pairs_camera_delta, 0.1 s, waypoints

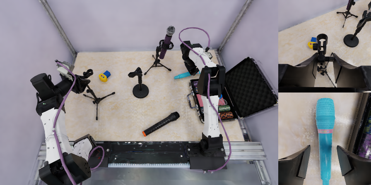R 372 -155 1003, 62 22 75, 27 84 -47, 62. L -273 -67 721, 50 -61 61, 86 42 -28, 38. Camera 862, -4 -49 -87

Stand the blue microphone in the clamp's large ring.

R: position x=+4 y=+12 z=+18 rotation rx=-1.7 ry=-0.6 rz=-0.4 grip=-1 | L: position x=+1 y=+1 z=+0 rotation rx=-0.4 ry=+0.5 rz=+0.7 grip=-12
